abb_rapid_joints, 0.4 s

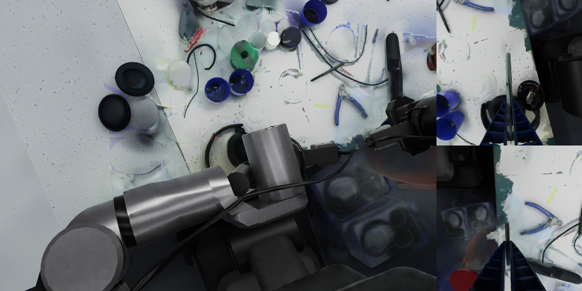R joints -52 -96 74 -125 99 -60 44, 229 -331 136, -8 3 -100, 100 5 -8, 5. L joints -82 33 -81 -107 -104 -62 -82, 267 -62 146, -4 -30 -95, -98 20 -2, 7. Camera 357 104 843, -4 -7 -100, -34 -94 7
T_ROB_R: MoveAbsJ [-52.4,-95.5,73.7,-124.9,98.8,-60.1,44.4], vmax, fine, tool0;
T_ROB_R: g_MoveTo 5.5;
T_ROB_L: MoveAbsJ [-81.9,33.2,-81.0,-107.5,-104.1,-62.2,-81.6], vmax, fine, tool0;
T_ROB_L: g_MoveTo 7.1;

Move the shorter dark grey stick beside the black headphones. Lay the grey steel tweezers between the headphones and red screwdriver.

T_ROB_R: MoveAbsJ [-61.2,-90.6,68.6,-133.6,95.8,-71.1,58.1], vmax, fine, tool0;
T_ROB_R: g_MoveTo 0.0;
T_ROB_L: MoveAbsJ [-87.5,44.4,-76.3,-115.1,-91.9,-68.8,-56.9], vmax, fine, tool0;
T_ROB_L: g_MoveTo 0.0;
